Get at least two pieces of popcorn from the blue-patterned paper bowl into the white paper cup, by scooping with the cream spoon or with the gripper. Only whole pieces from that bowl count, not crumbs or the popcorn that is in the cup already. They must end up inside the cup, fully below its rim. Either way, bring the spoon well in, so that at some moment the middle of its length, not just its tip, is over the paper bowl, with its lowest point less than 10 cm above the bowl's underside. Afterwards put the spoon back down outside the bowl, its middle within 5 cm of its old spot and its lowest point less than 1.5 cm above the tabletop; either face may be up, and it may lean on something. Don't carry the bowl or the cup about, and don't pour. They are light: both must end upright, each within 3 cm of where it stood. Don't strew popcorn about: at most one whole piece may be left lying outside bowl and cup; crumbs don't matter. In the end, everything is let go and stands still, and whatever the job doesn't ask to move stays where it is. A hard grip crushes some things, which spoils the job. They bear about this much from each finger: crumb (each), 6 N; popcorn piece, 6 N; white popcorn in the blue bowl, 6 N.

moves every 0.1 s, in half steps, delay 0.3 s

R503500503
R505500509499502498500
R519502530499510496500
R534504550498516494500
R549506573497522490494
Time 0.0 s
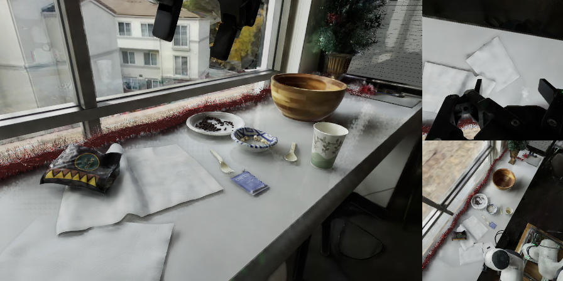C526 R496514318472595487442472423088e620426274

R563508583497524489494
R562508580498524486495
R564508579496526487500
R564506579496526487500
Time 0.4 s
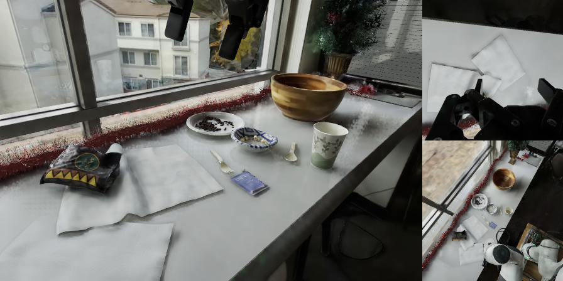C526 R500515326472595488435472429082e619426274

R561506578496526487500
R562504580495526485493
R560504582495526485493
R558502581493524485494
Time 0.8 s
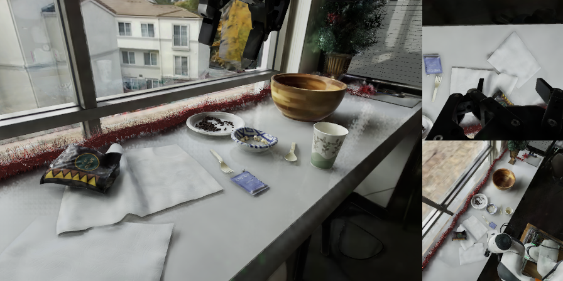C526 R508516336475596489427474437082e619426274

R557502583493524485500
R557502585492526486500
R557502583492526486500
R557502583492526486493
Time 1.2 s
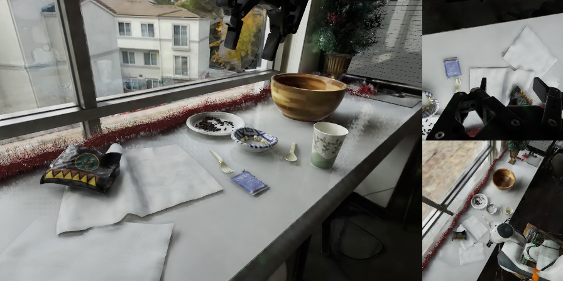C526 R516517347478597490418477447075e617426275

R557502585492524486493
R557502583492524486495
R557502583492524486500
R559502585492526486500
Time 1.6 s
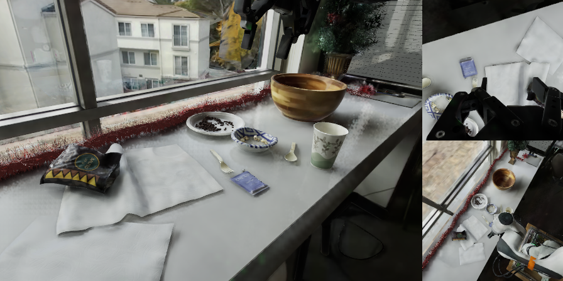C526 R524519359481598489411479459070e613425278

R557502583492524486500
R557504583490524486493
R557506585490524486493
R556508581490524486494
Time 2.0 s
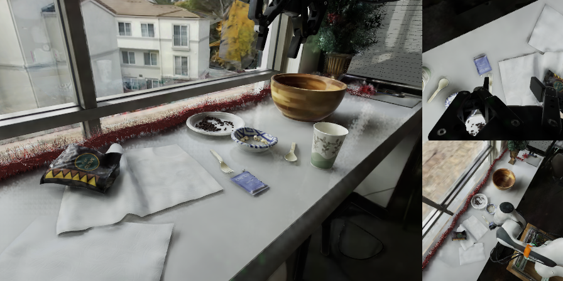C526 R532519371484598488406481471068e609424283

R556516581490524488500
R556524581488524489500
R552526574488520489500
R551534570488520489494
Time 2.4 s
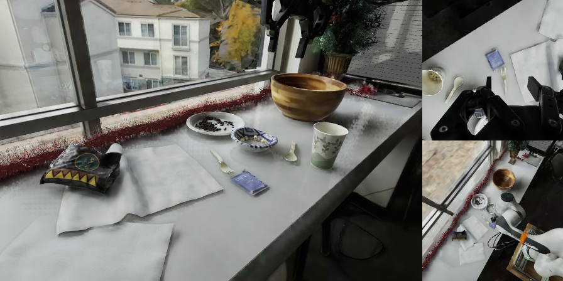C526 R541521384486598486403484484061e604424291

R549542571488520489494
R545546566488520489500
R545552566489520491500
R543556566489520491500
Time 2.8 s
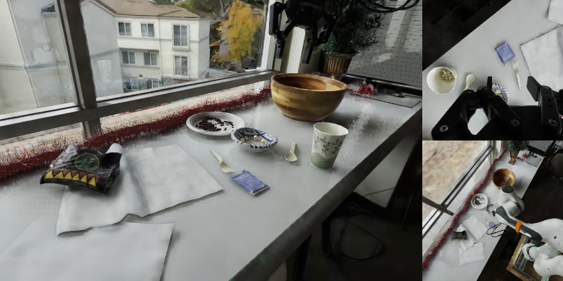C526 R547526393488598483401486494056e601424299

R541558567489520493500
R540560569490520495495
R536562571491520497495
R535562573491520498500
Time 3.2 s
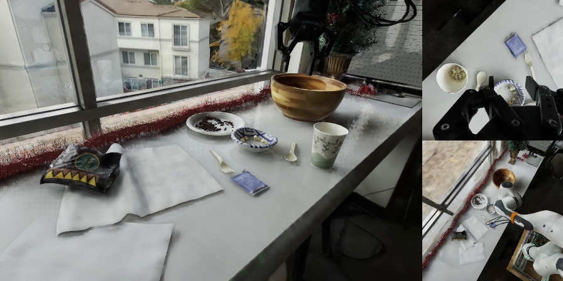C526 R554534401490597480400491503054e596426308

R533564574493520498500
R533566576493520498500
R531566574493520498500
R530570572491522498494
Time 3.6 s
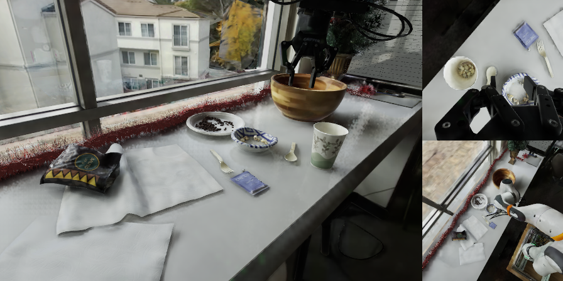C526 R561544409492597476401494512049e592430319

R528574571491524498494
R525568563491522498500
R518576553491522498500
R513580542492522500500
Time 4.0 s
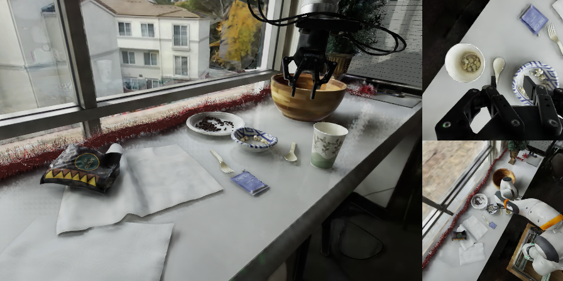C526 R567554418491596473402497521045e589436329

R506572534492520500500
R504568526494516500500
R500560521496514501500
R497552518498512501500
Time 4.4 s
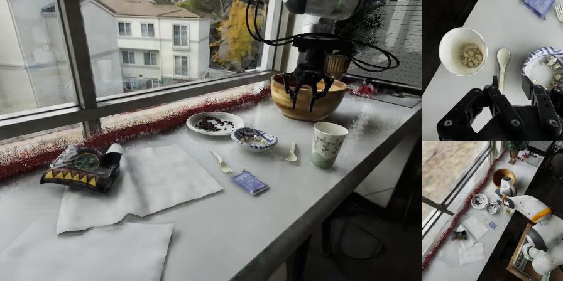C526 R570565424490595470405499530043e587444339

R496544516499510502500
R496530514501508502500
R496524514501506502500
R495520512501506502500
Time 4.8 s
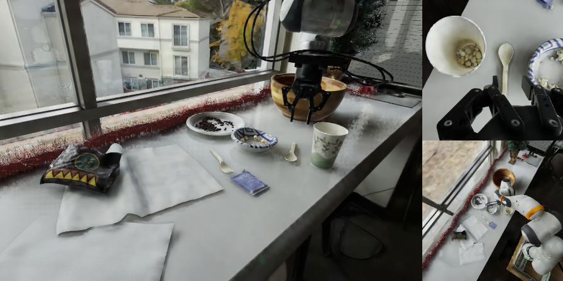C526 R571575425489594468406501534043e585449344

R493518512501506504500
R493520512501506504500
R493520511501506504500
R495516510
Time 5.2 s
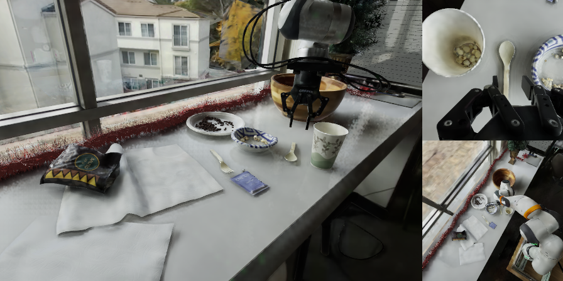C526 R571579425490594467406502535043e585451346

R495514510
R493512511
R493508511
R493504511
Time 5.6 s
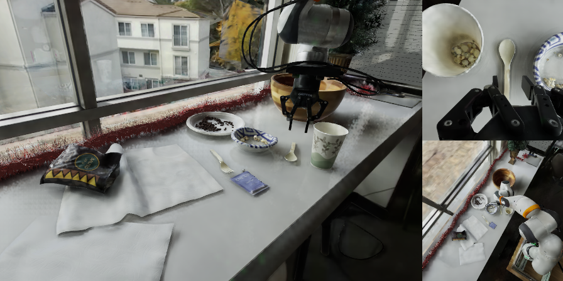C526 R571581425489594467407502536043e584452347

R493502511
R493502511
R494502508
R497502505
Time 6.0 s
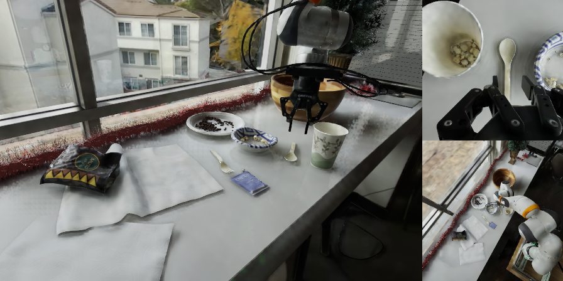C526 R571582426489594468407502536043e584453348

hold
hold
hold
hold
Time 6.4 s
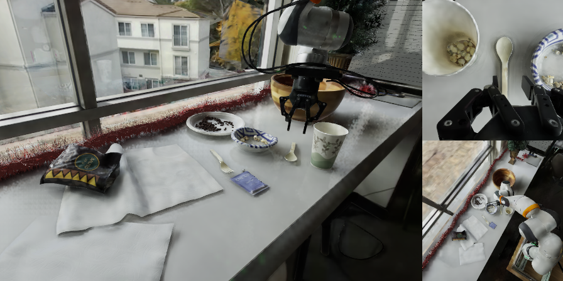C526 R571583427487594468407500538043e585453348

R499506498
R502512499
R502514499
R501518498
R501518498
R500516500
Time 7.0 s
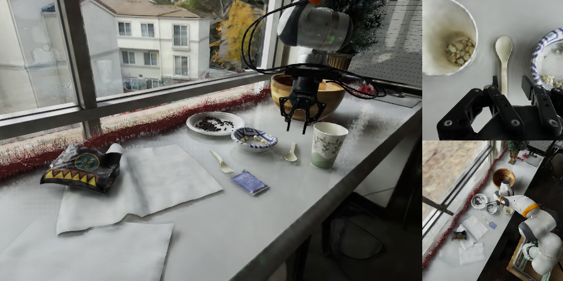C526 R570583427487594468407500538043e585454348

R502516499
R502516499
R502514499
R502516499
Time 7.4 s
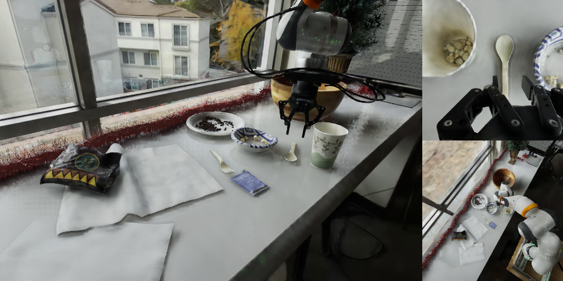C526 R570586427487594468408500538043e584455349

R501516502
R501516502
R502516501
R502518501
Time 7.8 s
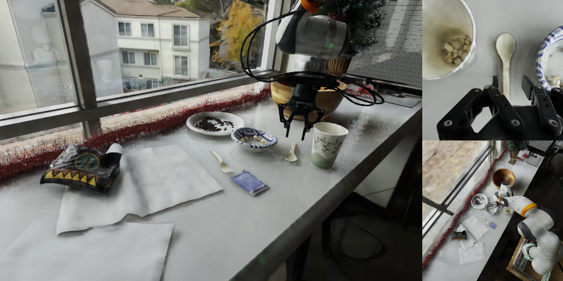C526 R570589426487594468408501539043e584456350

R502516499
R502516499
R502516499
R502514501
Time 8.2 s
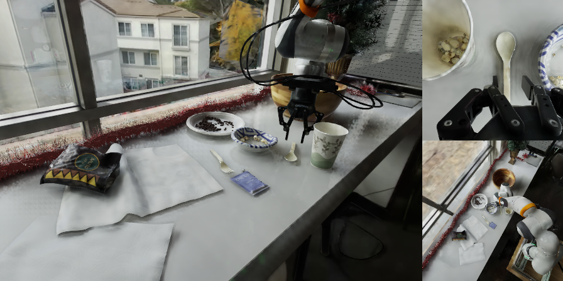C526 R570591427487594468408501539043e584457351

R502516501
R502518501
R502516501
R502516501
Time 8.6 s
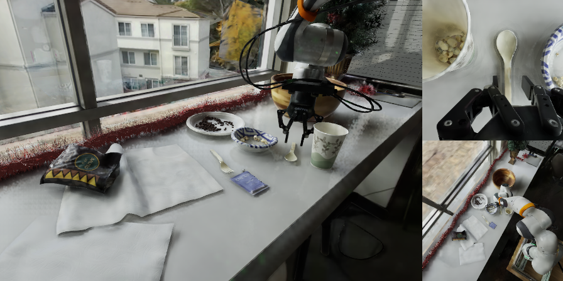C526 R570594426487594468408501539043e584459352

R501516502
R501514502
R500514500
R502514499
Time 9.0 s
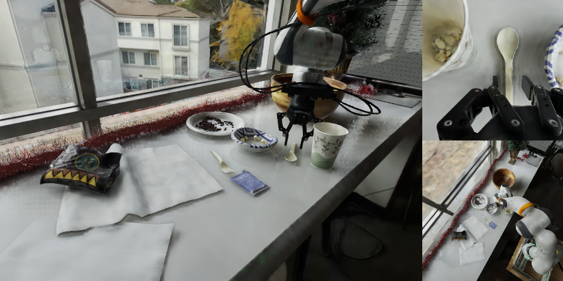C526 R570596426487594468408501539043e583460353

R502514501
R502514501
R502514501
R502518499
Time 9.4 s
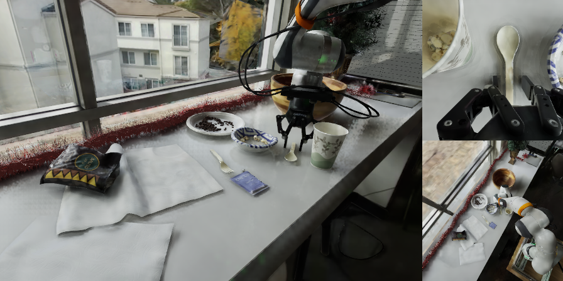C526 R570598426487594468408501539043e583461353

R500500500500500500500
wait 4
R504496499500498500500
R504494499500494500500
R504494499500494500460
R506494498500494500460
R505494496500496500460
R506496494499496498470
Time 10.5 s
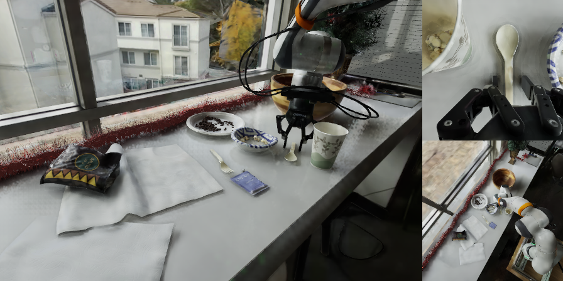C526 R570598427487594468408500539042e583461354

R506496494499496498480
R506496494499496498489
R506496494498496499490
R506496494498498499490
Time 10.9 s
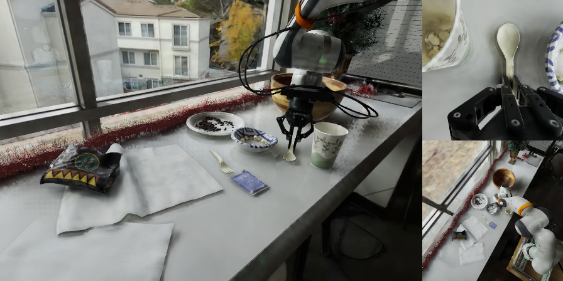C526 R570598427486594469408500539011e583461354

R506496494
R506496494
R505496494
R503498495
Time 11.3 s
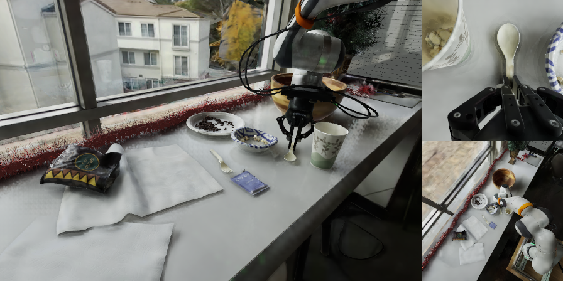C526 R570598427486594469407499538011e583461354

R501492496
R499488498498500501490
R499462498
R498438501
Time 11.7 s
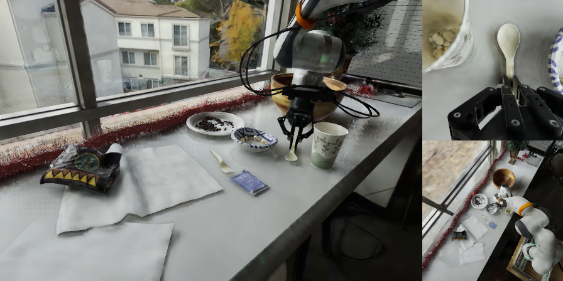C526 R571598427487594468407500538011e583461354

R497406503
R497384503
R496388499502510499490
R495400497501518498490
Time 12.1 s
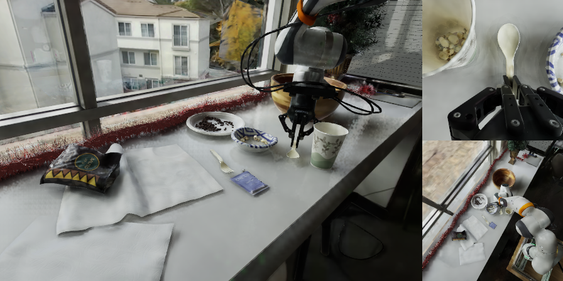C526 R571593426487593466407500537011e584459352

R493432496503532497490
R489460497503540497490
R474482510503548497490
R456494526506554498490
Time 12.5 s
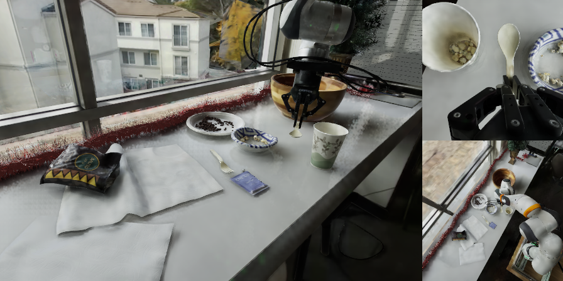C526 R571576428486594468409500542011e585452347

R437498546508558498490
R426500560510558497490
R422500567510558497490
R425500575510558497490
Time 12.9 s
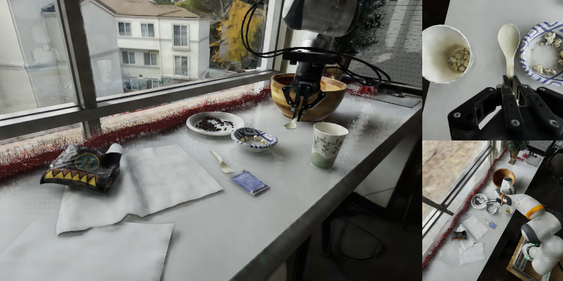C526 R569573429482594471419502558011e585449345

R446504562506544500490
R457508557506544500490
R464510553506548498490
R472508544508552498490
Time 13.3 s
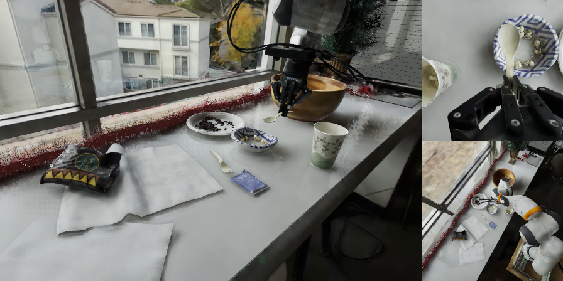C526 R559572435479596479436502577011e583450344

R475506535508552498490
R481510527506542498490
R486514517504534501490
R491528513505524503490
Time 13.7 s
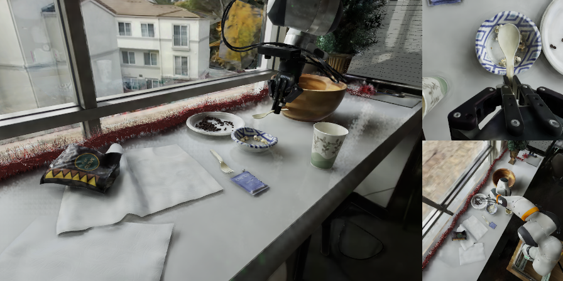C526 R555571441478597486455502589011e580451344

R493536511503518503490
R493538511503514503490
R491538513503510503490
R489534514505510503490
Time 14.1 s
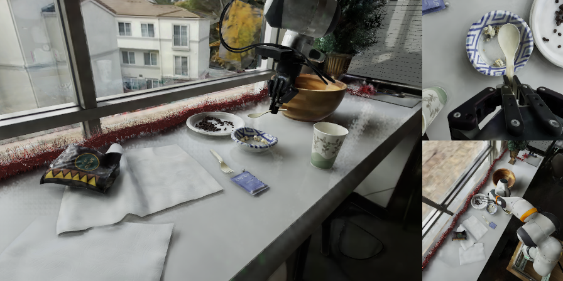C526 R554573441478597489465502594011e579451344

R488530514505508503490
R488528514506508505490
R486526515506508505490
R486524515504508505490
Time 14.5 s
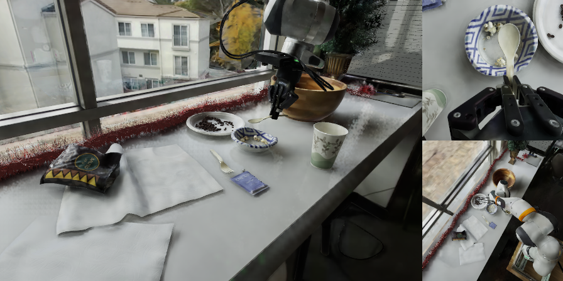C526 R555577441478597489466503594011e578453345

R485522513504506505490
R486518515506506505490
R484514515506506505490
R484510515506506506490
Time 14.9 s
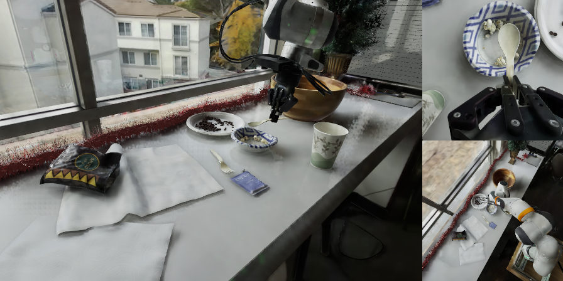C526 R555580441478597489467503594011e578454346

R484510515504506507490
R484510515504506505490
R486510515504506505490
R487508512504504505490
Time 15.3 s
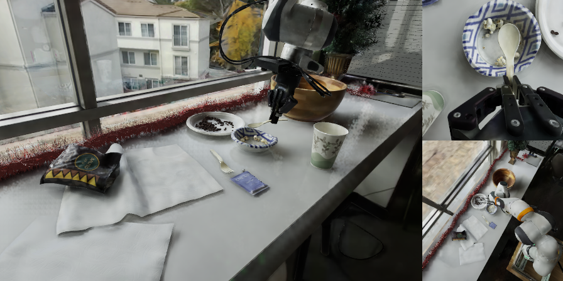C526 R555580441479597489467503594011e578454346

R490506509
R496504507
R500500506
R502498506
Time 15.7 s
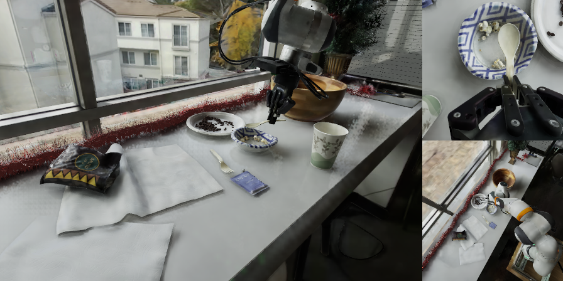C526 R554581442477597491469501595011e577455347

R501498504
hold
hold
hold
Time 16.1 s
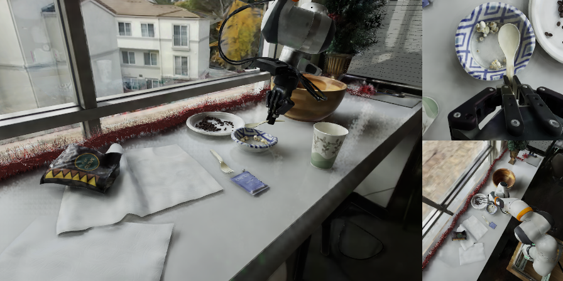C526 R553582443476597492469500595011e577455347

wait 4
R501498498501500496490
R503496495503500491490
R504494493507500481490
R508490491510500472490
R512488484513500461490
R512486478515500454490
R513484473517500451490
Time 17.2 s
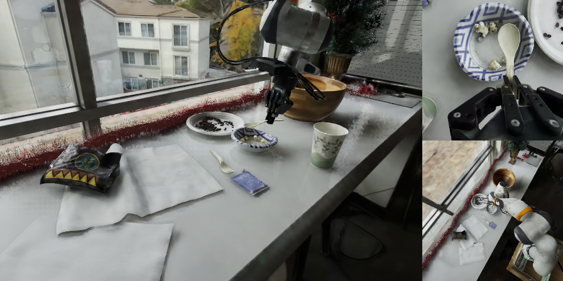C526 R553582443478597493468500595011e576455346

R512482469518500451490
R512484471519500452490
R512486471521500452490
R513490475521500458490
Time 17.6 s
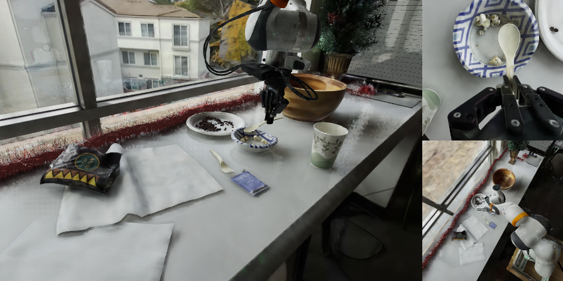C526 R552581442499600499467501594011e569455342

R513496481519500461490
R515504487516500470490
R515508493512500478490
R517510501511502486490
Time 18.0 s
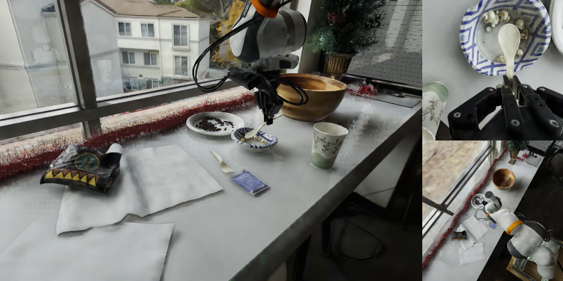C526 R551581438522597507466501594011e559455335

R518510505508502493490
R517504507507500496490
R514502506506500498490
R512504505503500503490
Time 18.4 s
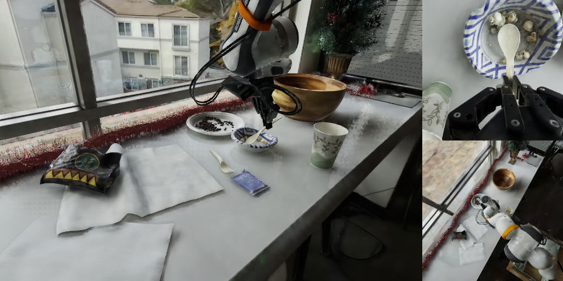C526 R551583436529595509466501594011e555457332

R510504505
R507504504502500506490
R502502501502500506490
R498500501502498506490
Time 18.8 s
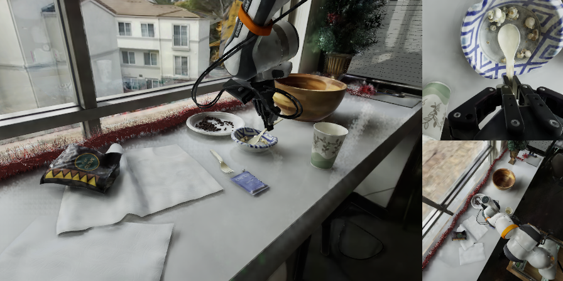C526 R553585437530595510466501594011e555458333

R496498499
R496498499
R496498499
R497498497
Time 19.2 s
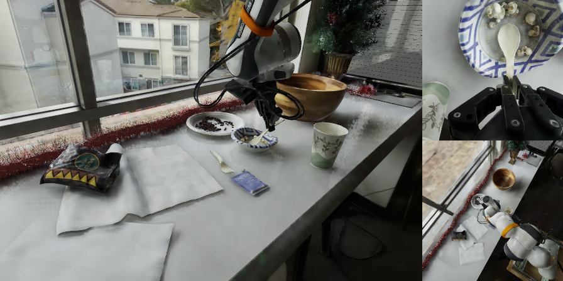C526 R554586437529595510467501594011e555458334

R498498494
R498498494
R498496492
R498496494
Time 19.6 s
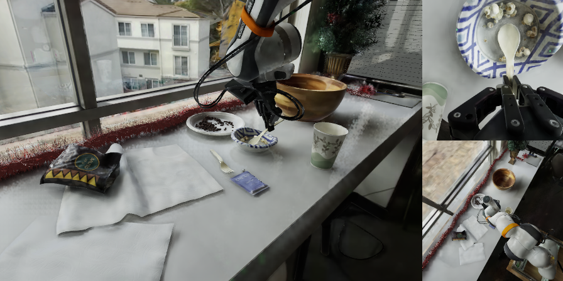C526 R553586438528595511466499594011e556458334

R501496496
R501496498
R502496499
hold
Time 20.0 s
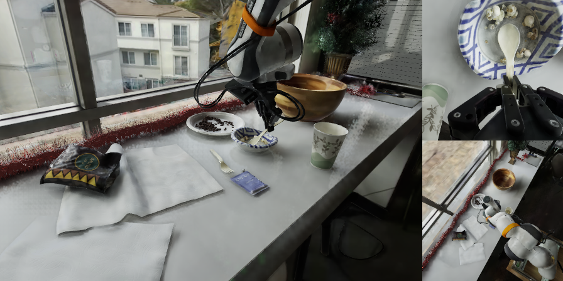C526 R553586437527596511466499594011e556457334

hold
hold
hold
hold
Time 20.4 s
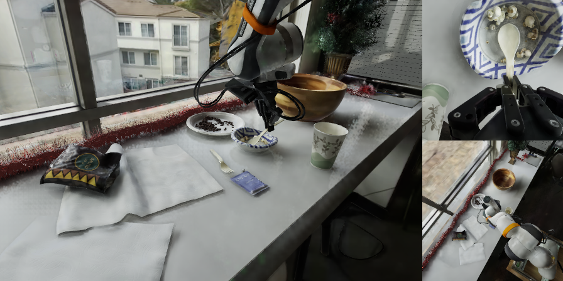C526 R553585437527596511466499594011e556457334

R502502501
R500502500498502501490
R498504501499502502490
R496508499497502505490
R493510496498500507490
R491510497498500507490
R488508495498500507490
R486506496498500509490
R484506496498500509490
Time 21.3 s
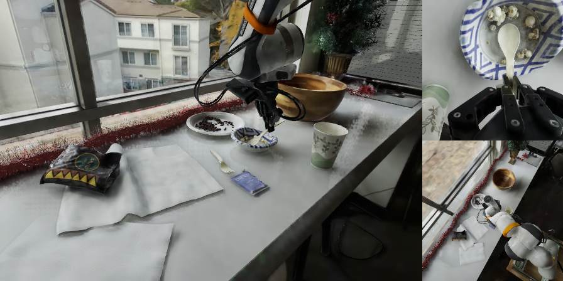C526 R553586437525596510467499594011e557457334

R484506496498500509490
R486506496498500509490
R486508496497500509490
R488508495496500514490
